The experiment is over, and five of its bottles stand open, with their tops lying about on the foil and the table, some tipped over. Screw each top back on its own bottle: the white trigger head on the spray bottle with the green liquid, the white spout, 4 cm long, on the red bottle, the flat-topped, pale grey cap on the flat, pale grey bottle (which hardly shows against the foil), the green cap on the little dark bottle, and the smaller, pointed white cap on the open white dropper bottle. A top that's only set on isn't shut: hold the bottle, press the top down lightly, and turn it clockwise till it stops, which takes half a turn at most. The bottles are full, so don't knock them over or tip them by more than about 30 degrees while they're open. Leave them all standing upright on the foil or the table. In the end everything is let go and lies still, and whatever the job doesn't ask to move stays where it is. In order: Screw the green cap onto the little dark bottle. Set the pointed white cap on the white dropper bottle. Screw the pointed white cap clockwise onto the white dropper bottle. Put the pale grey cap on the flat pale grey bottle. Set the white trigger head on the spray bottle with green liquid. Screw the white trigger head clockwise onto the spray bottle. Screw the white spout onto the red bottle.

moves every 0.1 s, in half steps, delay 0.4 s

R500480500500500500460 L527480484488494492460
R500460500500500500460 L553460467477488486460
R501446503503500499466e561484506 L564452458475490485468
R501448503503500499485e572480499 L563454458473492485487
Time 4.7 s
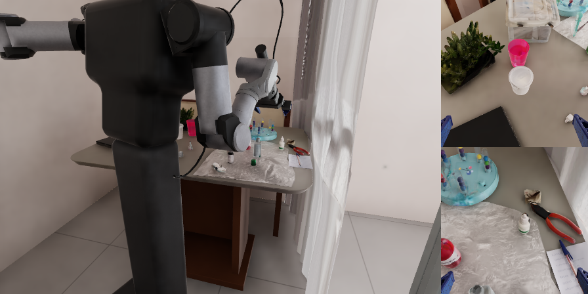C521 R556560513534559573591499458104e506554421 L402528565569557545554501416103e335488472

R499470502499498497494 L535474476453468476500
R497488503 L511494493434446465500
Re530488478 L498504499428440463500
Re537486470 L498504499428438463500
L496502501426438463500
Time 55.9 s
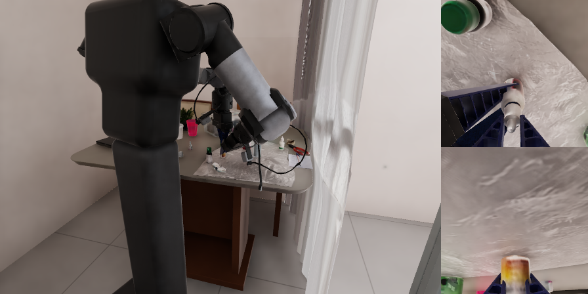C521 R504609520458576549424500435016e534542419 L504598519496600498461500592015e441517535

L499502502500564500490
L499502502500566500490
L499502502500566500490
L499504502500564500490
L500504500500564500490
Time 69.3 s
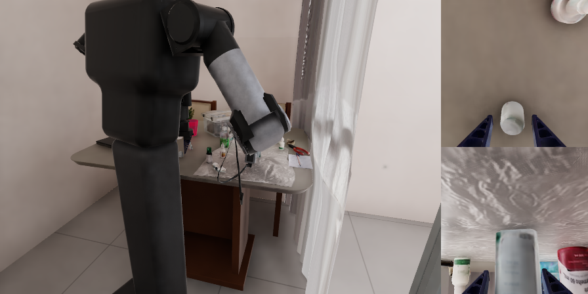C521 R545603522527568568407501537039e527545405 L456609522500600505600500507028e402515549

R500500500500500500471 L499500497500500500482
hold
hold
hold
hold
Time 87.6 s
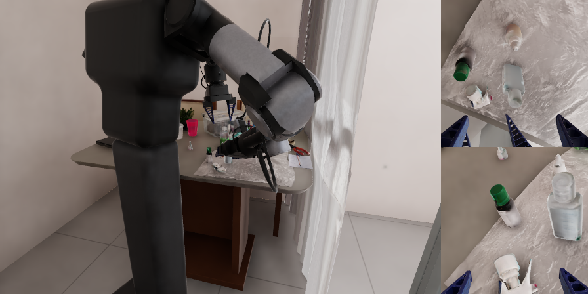C521 R505595482449548571586525545075e532523377 L503570515511598487592494538076e433495547

R503508491506482487500e503506509
R504506495504488495500e502504507
R503502499e503502505
hold
hold
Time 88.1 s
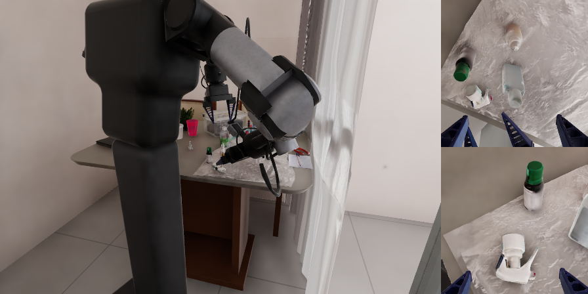C521 R504599478440552560571502570075e533526380 L503570515511598487592494538076e433495547

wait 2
L500502506498496499500e493506502
L497502527495482496500e474524508
L493504559491462495500e447544514
L477510587487446496500e426558513
L458518613486434497500e410562510
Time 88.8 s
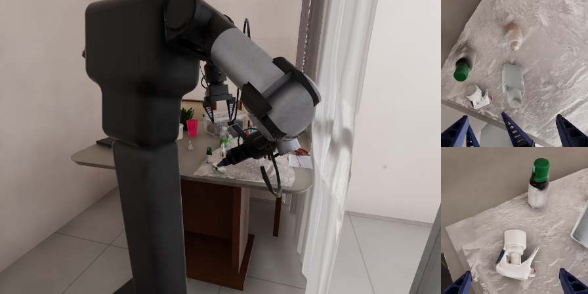C521 R505600478438553558569500573075e534526381 L503570515512598487592494538076e431497548

L435526632489426501500e400560503
L415532634494426504500e401554494
L403534621496434507500e409542489
L410526594497450508500e426528488
L438516559500468506500e454516491
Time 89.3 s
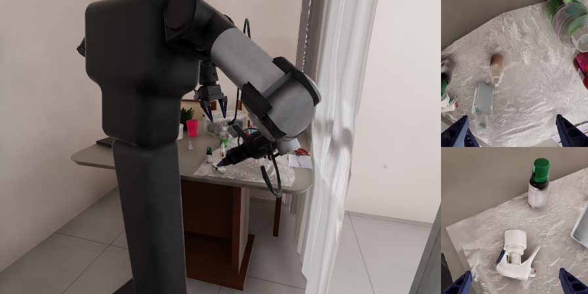C521 R505600478438553558569500573075e534526381 L498573535521597486567496574076e416508550

L473506523499486502500e480506496
L492502504
hold
hold
hold
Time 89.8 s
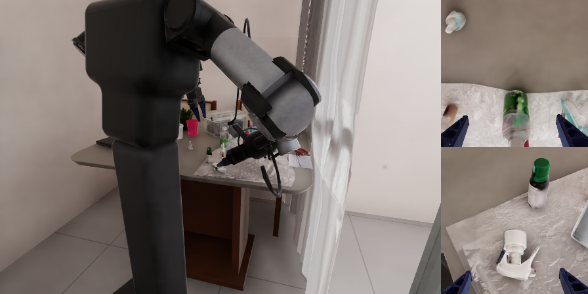C521 R505599478438553558569500573075e534526381 L479579559521597494528500596076e398516548

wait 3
L506504496497502497500e499504497
L523514482490506486500e496518492
L540528467484510473500e491534482
L553536461478510463500e486546472
L558536466478504457500e484554465
L552532482483496456500e482556460
L541530497489492458500e480552458
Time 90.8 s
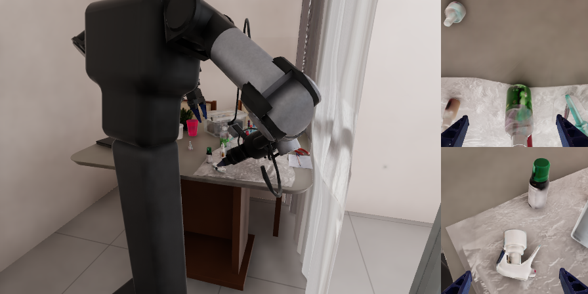C521 R505599478438553558569500573075e534526381 L482581557529595488531502595076e397519546

L530528512493488464500e482544460
L516526520496484473500e484534467
L506518515497488484500e491520478
L501508504498496493500e497508491
hold
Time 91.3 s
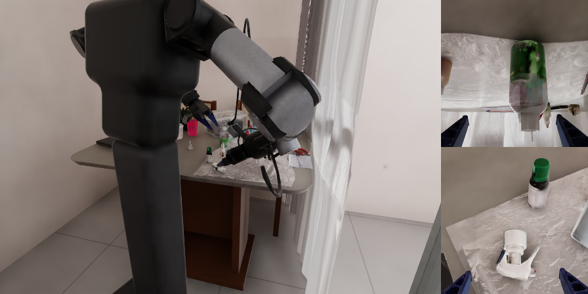C521 R505599478438553558569500573075e534526381 L496588551562575477533502594076e393531538

hold
hold
hold
R499508504500500500494 L511506497499500496500
R496514505500500500494 L518512496497500491500
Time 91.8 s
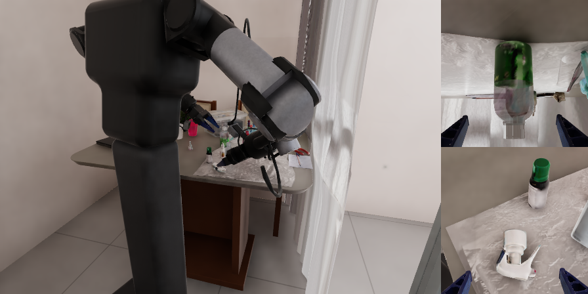C521 R505599478438553558569500573075e534526381 L497591554571567480528500596076e391535533

R494516506 L519514494495500490500
R496516505 L514514496497498491500
R496514505 L514510496497498491500
R497514503 L512512496496500492500
R499512504 L511508499
R499512504499500497490 L509506499499500497495
R497512503499500497490 L511504497501500498495
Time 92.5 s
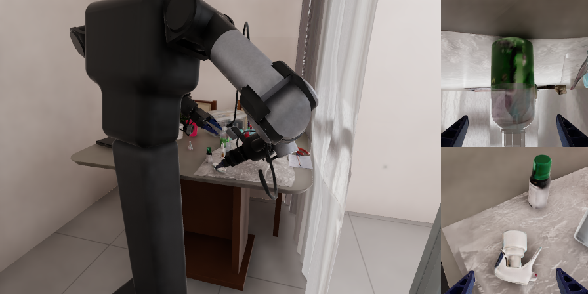C521 R503602479438552558569501573069e533528383 L501593553576561478528500596076e394538531

R495510503501500498494 L511506497
R497510503 L509506497
R499510502 L508506496
R499510502 L508506496
R499510502 L508504496
